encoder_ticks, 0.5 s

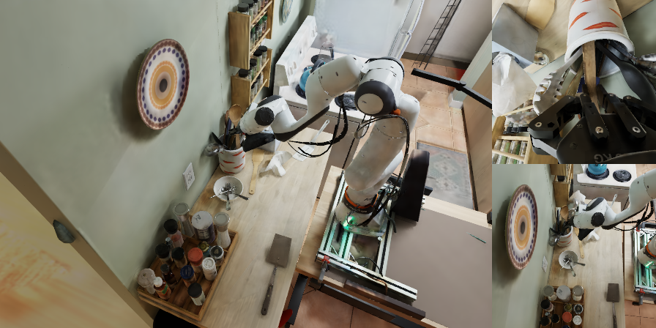R joints -29 -1 23 -136 -75 159 97, 592 -77 260, 52 -41 -75, 61 79 -1, 21. Camera 134 843 1193, 27 -60 -75, -91 -42 0
1720,2040,2309,496,1197,3853,3155,21

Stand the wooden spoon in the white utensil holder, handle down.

1721,2114,2309,516,1067,3850,3283,0
